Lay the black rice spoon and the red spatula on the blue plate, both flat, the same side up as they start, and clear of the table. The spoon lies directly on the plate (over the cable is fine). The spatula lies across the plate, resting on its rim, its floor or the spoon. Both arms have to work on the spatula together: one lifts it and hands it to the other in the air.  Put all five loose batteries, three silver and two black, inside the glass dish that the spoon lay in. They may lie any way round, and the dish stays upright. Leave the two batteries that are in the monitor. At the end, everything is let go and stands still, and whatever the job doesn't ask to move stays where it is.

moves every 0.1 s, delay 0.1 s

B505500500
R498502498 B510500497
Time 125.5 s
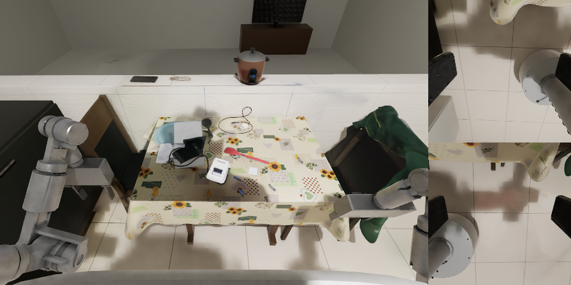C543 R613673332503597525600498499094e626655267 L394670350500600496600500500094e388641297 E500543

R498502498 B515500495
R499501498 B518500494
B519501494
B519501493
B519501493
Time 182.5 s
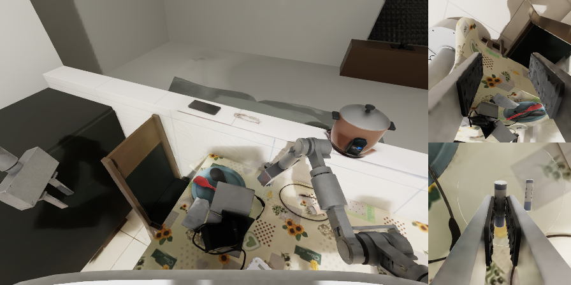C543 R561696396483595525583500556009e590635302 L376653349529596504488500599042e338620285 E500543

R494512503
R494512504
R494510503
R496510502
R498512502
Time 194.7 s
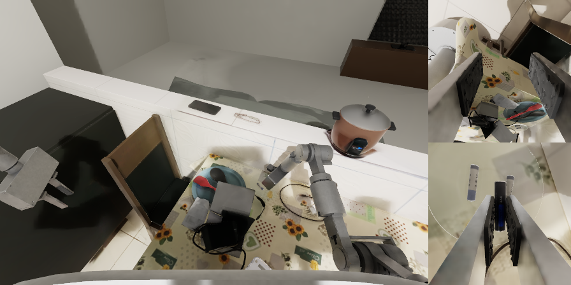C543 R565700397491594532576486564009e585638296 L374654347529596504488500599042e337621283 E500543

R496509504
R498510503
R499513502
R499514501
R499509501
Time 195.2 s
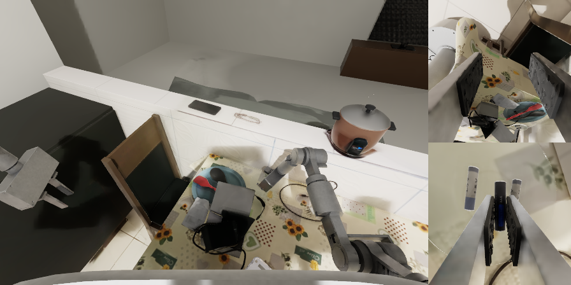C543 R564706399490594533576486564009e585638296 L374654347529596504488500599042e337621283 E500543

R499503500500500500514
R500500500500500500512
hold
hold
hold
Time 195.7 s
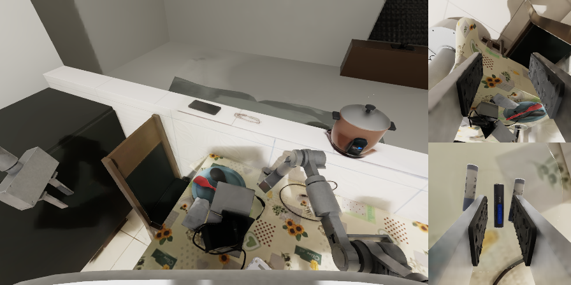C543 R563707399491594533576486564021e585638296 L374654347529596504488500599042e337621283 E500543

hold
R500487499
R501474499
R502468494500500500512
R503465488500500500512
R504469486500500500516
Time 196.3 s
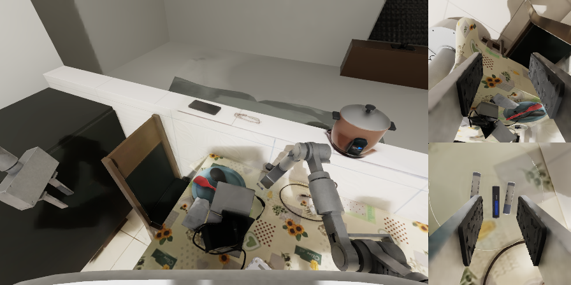C543 R564693396491594533575485564033e584638296 L374654347529596504488500599042e337621283 E500543

R504473484500500500512
R502486491
R500498498
R500500500
hold
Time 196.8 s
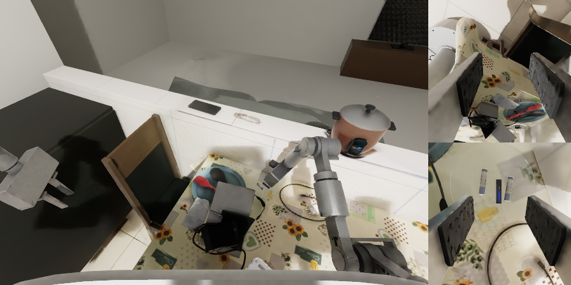C543 R565687392491594533575485564045e584640293 L374654347529596504488500599042e337621283 E500543

hold
R499501494499501500500e500502498
R495505476496503500500e500507490
R490509453493505500500e501514480
R485512432490506499500e501519470
R482512413488507498500e501522463
R480510397486508498500e502523456
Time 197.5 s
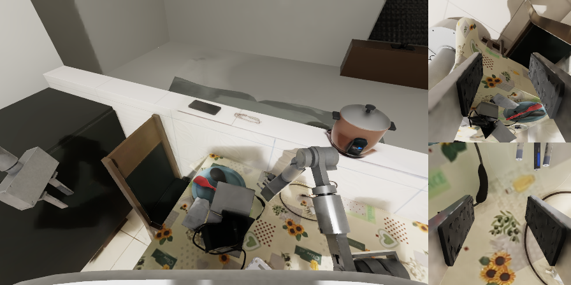C543 R558691364494598520582493557045e585646282 L374654347529596504488500599042e337621283 E500543

R480507387486508497500e502522452
R483504380486507496500e503520450
R488499381486506495500e504517451
R494495389488505495500e503513455
R499492408491503495500e503509461
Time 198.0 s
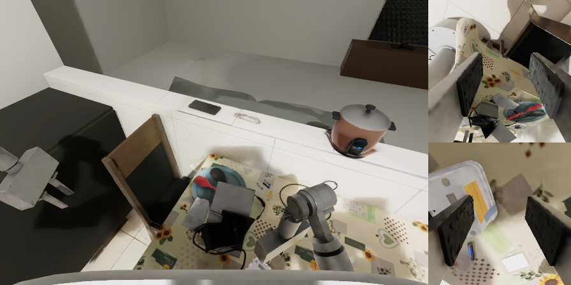C543 R550692303502600495589500545045e586656259 L374654347529596504488500599042e337621283 E500543

R502493430493502496500e502505471
R502495457495501498500e501503482
R501498485e500501494
R500500498
hold
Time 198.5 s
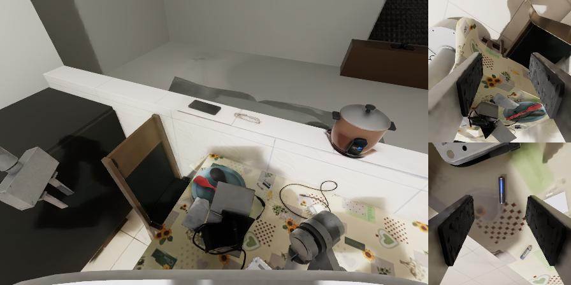C543 R550690282506599487590501544045e587658248 L374654347529596504488500599042e337621283 E500543

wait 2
R501506499500500500495
R502512498500499499495
R503514497
R502511498500499500500
R502512497500499500493
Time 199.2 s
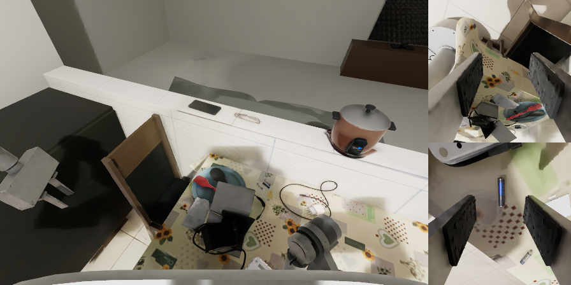C543 R551694282507599487590500544042e589659246 L374654347529596504488500599042e337621283 E500543

R503513498500499500493
R503514498500498500500
R503514497
R502513497
R502513498
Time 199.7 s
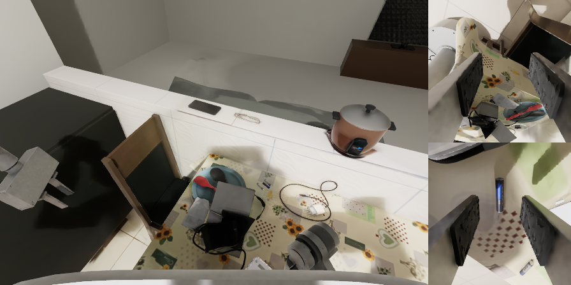C543 R552702281507599488589500546036e592659241 L374654347529596504488500599042e337621283 E500543

R502513498500499500500
R502514498
R502512498
R501511498
R501513499
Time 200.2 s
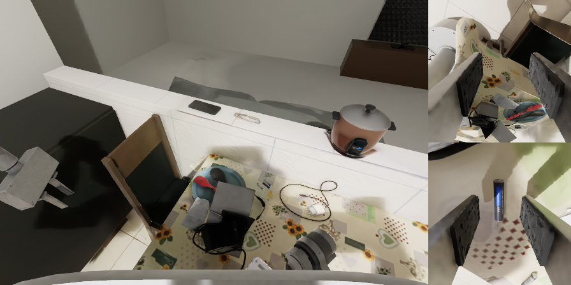C543 R553708280507599488588500547036e595660238 L374654347529596504488500599042e337621283 E500543

R501510499
R501504499500499500465
R500501500500499500465
R500500500500500500484
R500500500500500500492
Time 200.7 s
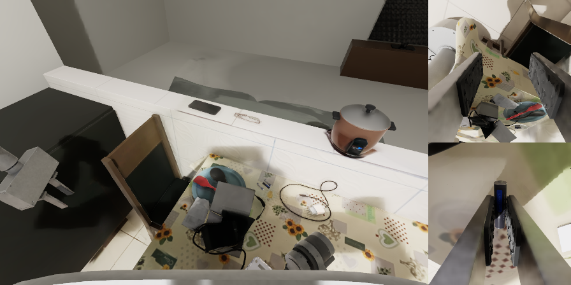C543 R553711280507599488588500547009e595660238 L374654347529596504488500599042e337621283 E500543

R500500500500500500492
R500500500500500500492
R499483502
R498467505
R496457507
R496454507
R495455507
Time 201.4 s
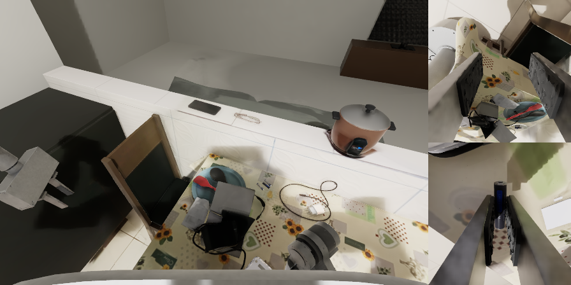C543 R552695281508599487588500548009e591659245 L374654347529596504488500599042e337621283 E500543

R496458506
R497476504
R499493502
hold
hold
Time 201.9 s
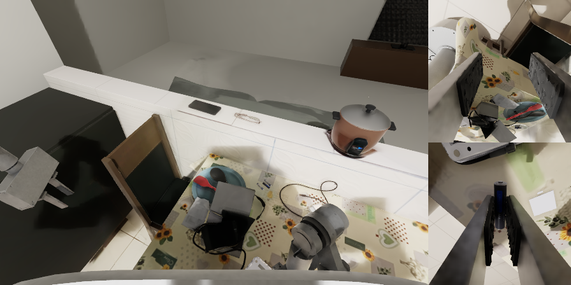C543 R551683283507599488588500548009e585657255 L374654347529596504488500599042e337621283 E500543

R499501506e500500502
R497504523502500501492e499498508
R496507545504501503492e498496516
R497510566505502505492e498494523
R500511582506502506492e497491530
R505511592508501506492e496489534
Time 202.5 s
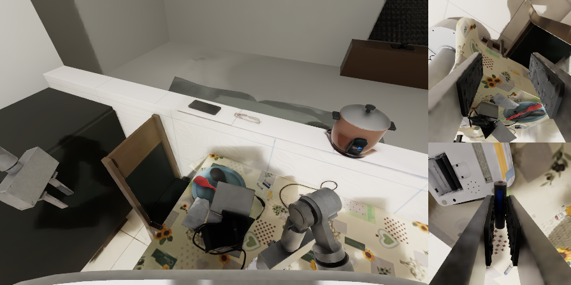C543 R550688310500600494588502547009e584654264 L374654347529596504488500599042e337621283 E500543

R510510599509500506492e496486537
R514510600509500506492e496483539
R517508599510499506492e496481538
R519507594510498505492e496479538
R517506584510498504492e497479535
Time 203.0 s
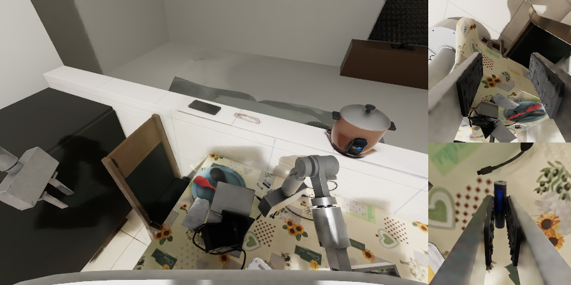C543 R559693363490599512587503549009e582645283 L374654347529596504488500599042e337621283 E500543

R515505574509497504492e498479532
R511504560508496503492e498481527
R507502548507496502492e498483522
R503502533505497502492e499487516
R501500520503499501492e500492510
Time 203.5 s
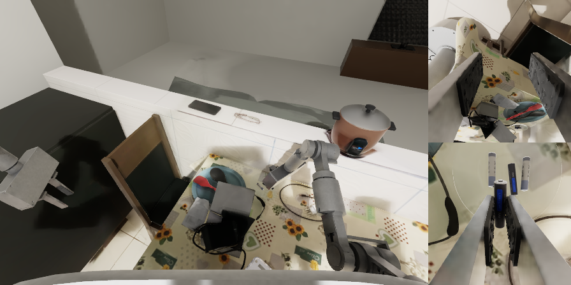C543 R564696392484596525583500555009e581637296 L374654347529596504488500599042e337621283 E500543

R501499507e500497504
hold
hold
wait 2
R497505501
R495510503
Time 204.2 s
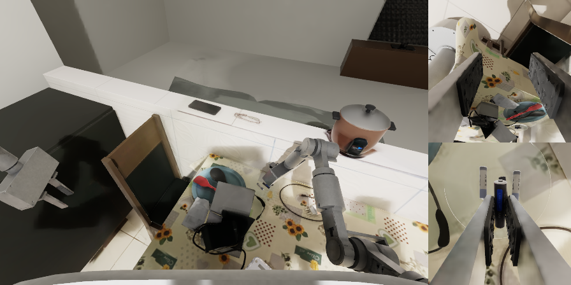C543 R564696394484595525583499555009e581635298 L374654347529596504488500599042e337621283 E500543

R493512503
R496507502
R497507502
R497512502
R496514502
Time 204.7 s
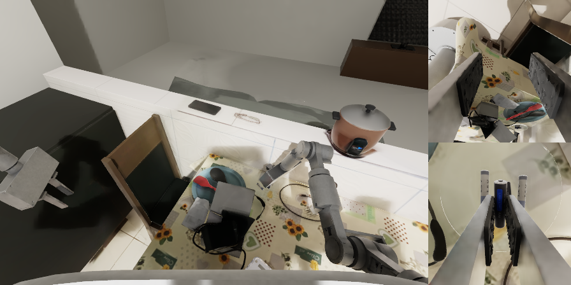C543 R562702396484595526583499556009e581635299 L374654347529596504488500599042e337621283 E500543

R498508502
R499508501e506501502
R499512501e507501501
R501508500500500500514
R501502500500500500512
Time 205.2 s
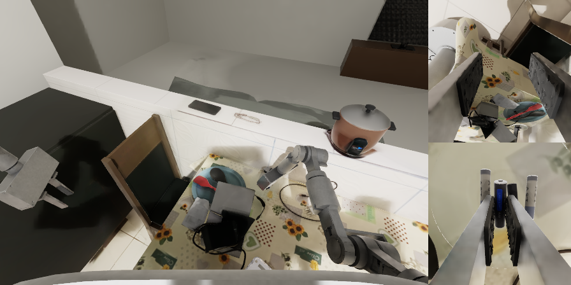C543 R561707396483595525583500556016e582635299 L374654347529596504488500599042e337621283 E500543

hold
hold
hold
hold
R500484500
R500468500
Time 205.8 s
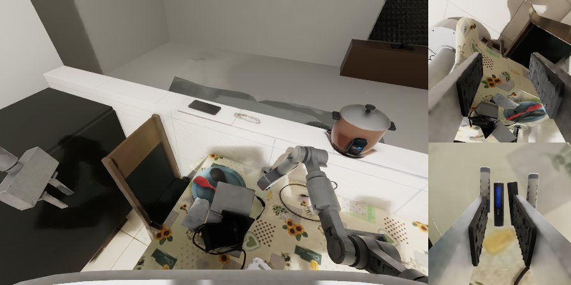C543 R561705396484595525583500556021e582634299 L374654347529596504488500599042e337621283 E500543

R500457501500500500511
R500452500500500500511
R500455500500500500516
R500458501500500500513
R499476501
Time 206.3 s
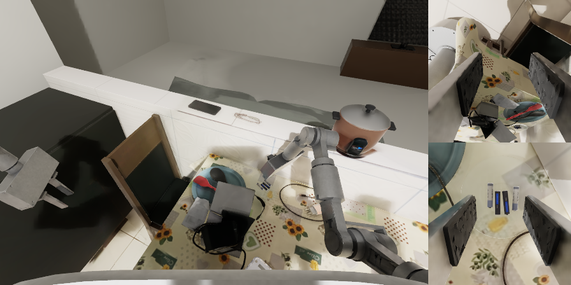C543 R561681396483595525583500556045e580631303 L374654347529596504488500599042e337621283 E500543

R499493501
hold
hold
hold
R501500499500499500500e502501499
R502500496501495499500e506504497
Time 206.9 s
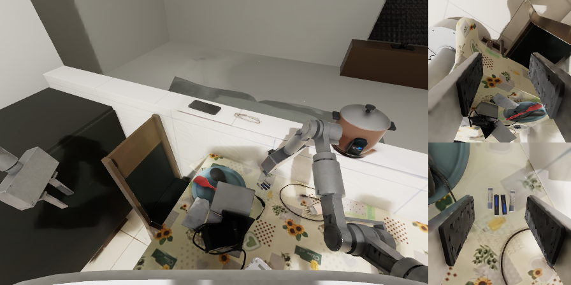C543 R561679397483595526583499556045e581631303 L374654347529596504488500599042e337621283 E500543

R503501491502489498500e511508494
R505502486503484497500e517512492
R505504481503480496500e522515490
R504507473503474495500e528517487
R503509463503469494500e532518483
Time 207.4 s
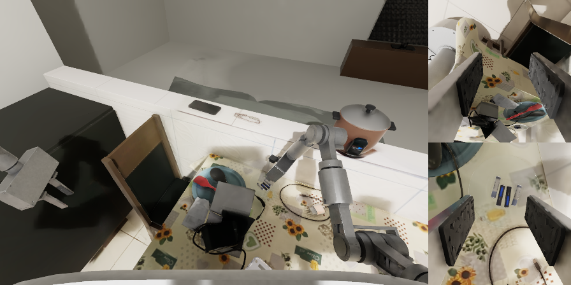C543 R562680388481595525559491580045e590636299 L374654347529596504488500599042e337621283 E500543

R501514453502465494500e535519480
R498517443500461494500e537518478
R499522430498457493500e539517476
R500525418496454494500e541516472
R503527407494453496500e542514470
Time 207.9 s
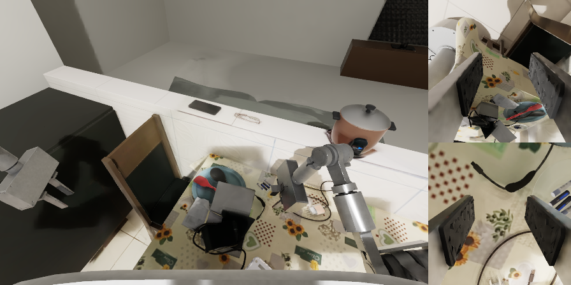C543 R560690355479597508484488598045e609645286 L374654347529596504488500599042e337621283 E500543

R509528396491451497500e543512467
R515525390489452499500e541508468
R521520385487452501500e541505467
R526513388485455502500e537502470
R530506394484460503500e533500472
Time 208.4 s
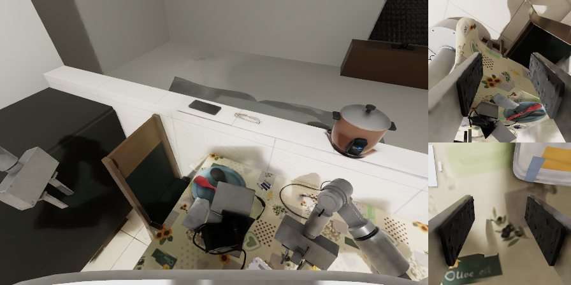C543 R567701296489595472412503547045e629649270 L374654347529596504488500599042e337621283 E500543

R533500401483464504500e530498473
R531496417484470505500e525497478
R527493433486476505500e521497482
R521493451490483503500e515497487
R514495471494490502500e509498492
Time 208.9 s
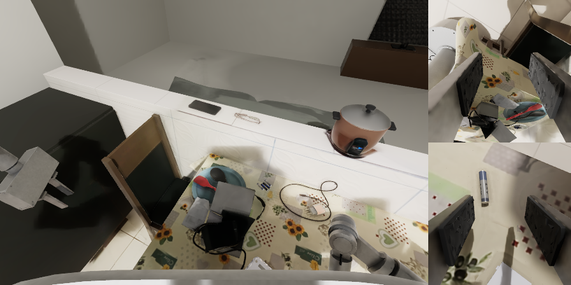C543 R581699255503584446400501496045e641649260 L374654347529596504488500599042e337621283 E500543

R506498489498496501500e504499497
R502499498
hold
hold
hold
R502506498499499500489
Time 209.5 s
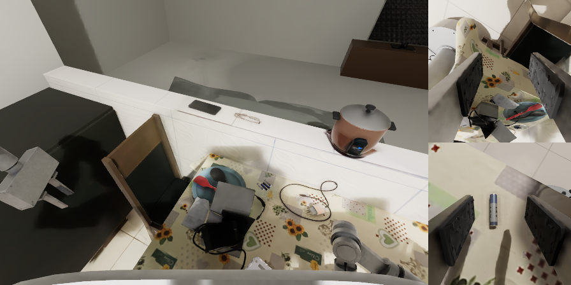C543 R582699252504583444400500492045e643648258 L374654347529596504488500599042e337621283 E500543

R503512498500499500489
R503513499
R504513499
R503511499
R503511497
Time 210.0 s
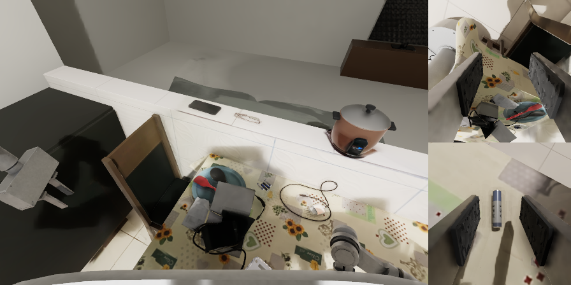C543 R584705252505583444400500491035e645648256 L374654347529596504488500599042e337621283 E500543

R502512495
R502513494
R501509496499499500500
R500504498499499500465
R500501499500500500465
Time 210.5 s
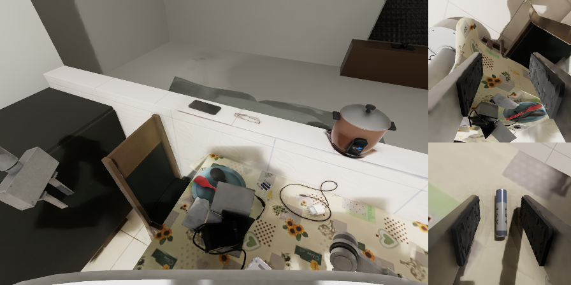C543 R585710250506582444400500490016e646648254 L374654347529596504488500599042e337621283 E500543

R500500500500500500485
R500500500500500500492
R500500500500500500492
R500500500500500500492
R500485503
R500471505
R498467516
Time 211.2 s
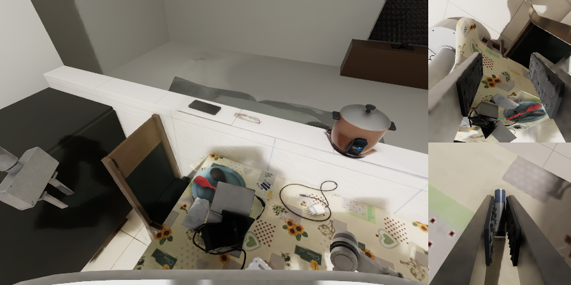C543 R585704250506582444400500491009e645648257 L374654347529596504488500599042e337621283 E500543

R497467526
R497470529
R497474529
R498486516
R499496505
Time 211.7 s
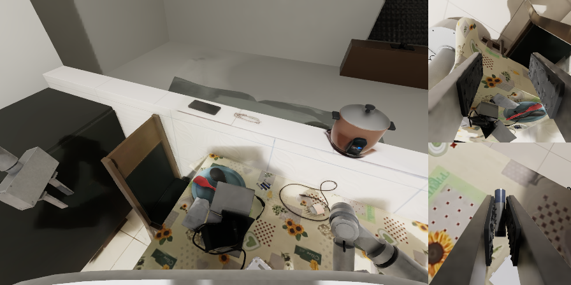C543 R583690264505583444400500491009e641646267 L374654347529596504488500599042e337621283 E500543

hold
hold
hold
R494502509502504500492e498500502
R478508536507515499492e492500509
R462514571513529499492e484500517
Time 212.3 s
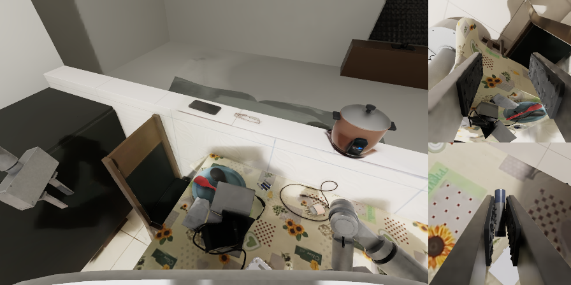C543 R580692269501585447400501501009e638646271 L374654348529596504488500599042e337621283 E500543

R452514606518541500492e477499523
R453509632519549500492e472497528
R461501648519554502492e468495532
R476494650517555503492e468493531
R490487640514551505492e468490530
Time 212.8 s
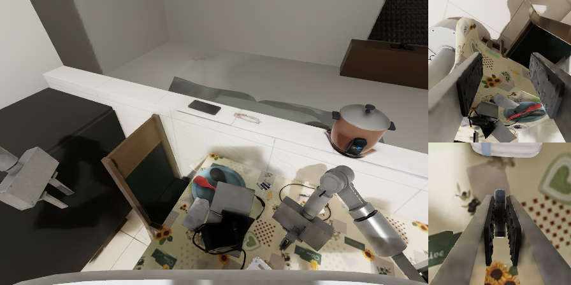C543 R560695340471595494441487580009e625644284 L374654347529596504488500599042e337621283 E500543

R500485624512546506492e470489528
R508486598508538506492e475490522
R509490571505527504492e480491518
R505493540503516503492e488494510
R501497514502506501492e496499503
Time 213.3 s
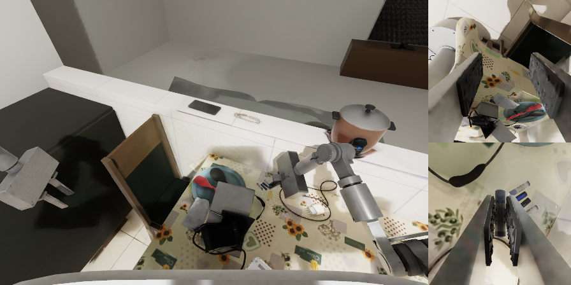C543 R563689387469591527500472596009e614640295 L374654347529596504488500599042e337621283 E500543

R500500503
hold
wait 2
R499505501
R497511502
R496514502
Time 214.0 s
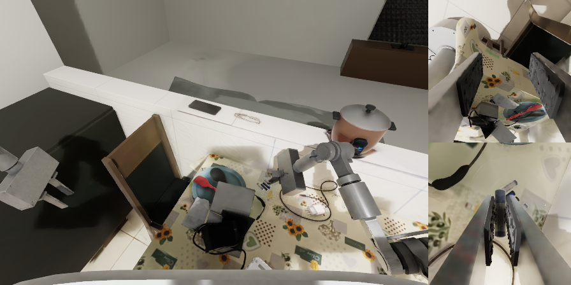C543 R563691388470591528502471596009e612640295 L374654347529596504488500599042e337621283 E500543

R496513503
R496509502
R497509501
R497512502
R497514501
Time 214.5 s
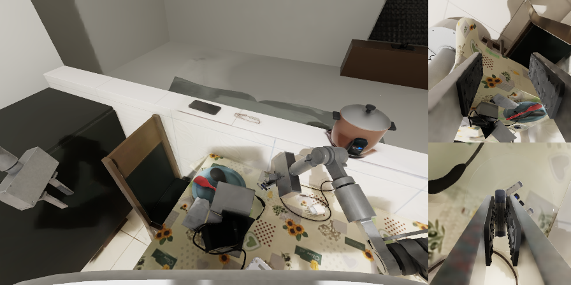C543 R561697390470591528502471596009e611640295 L374654347529596504488500599042e337621283 E500543

R497514502
R498510501
R498510501
R498513501
R499512500
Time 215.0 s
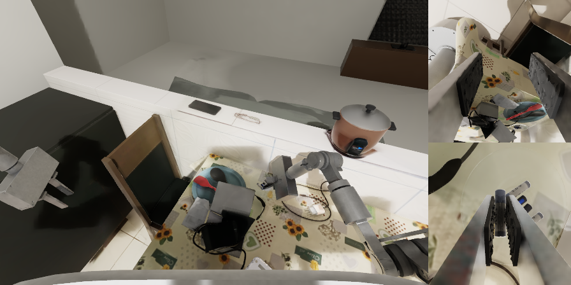C543 R560703390470591528502471596009e609641294 L374654347529596504488500599042e337621283 E500543

R500506500500500500514
R500502500500500500512
hold
hold
hold
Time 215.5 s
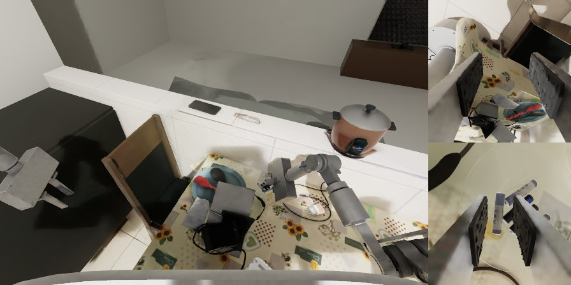C543 R560705390470591528502471596021e609641294 L374654347529596504488500599042e337621283 E500543

hold
R501482499
R502465498
R509457492500500500512
R517455486500500500512
R521459484500500500516
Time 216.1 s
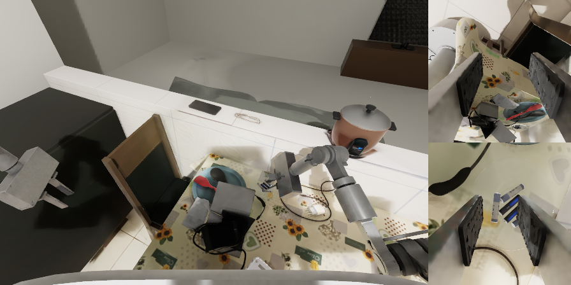C543 R563689386470591528501471596033e612640295 L374654347529596504488500599042e337621283 E500543

R520463484500500500512
R513480490
R504496498
hold
hold
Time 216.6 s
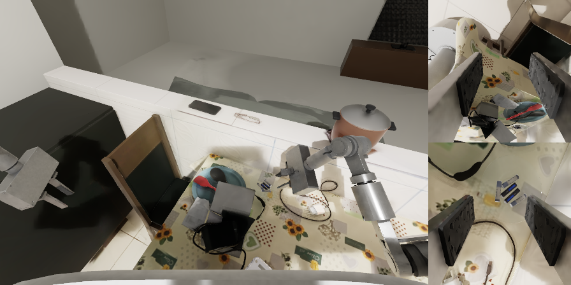C543 R568679382470591528501471596045e618639294 L374654347529596504488500599042e337621283 E500543

hold
hold
hold
hold
hold
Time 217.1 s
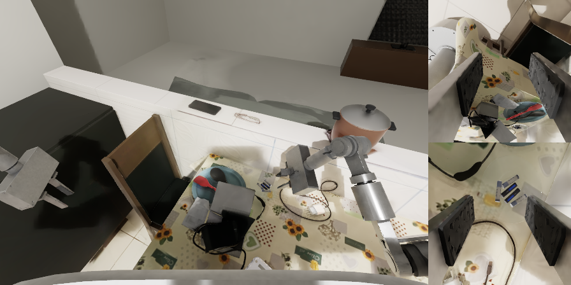C543 R568679382470591528501471596045e618639294 L374654347529596504488500599042e337621283 E500543

hold
hold
hold
hold
hold
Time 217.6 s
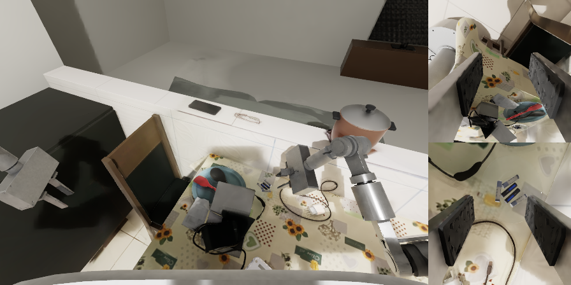C543 R568679382470591528501471596045e618639294 L374654347529596504488500599042e337621283 E500543

hold
hold
hold
hold
hold
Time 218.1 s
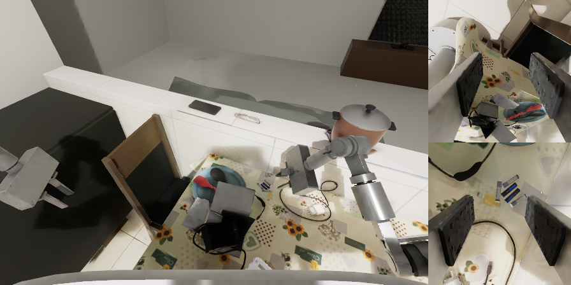C543 R568679382470591528501471596045e618639294 L374654347529596504488500599042e337621283 E500543

done
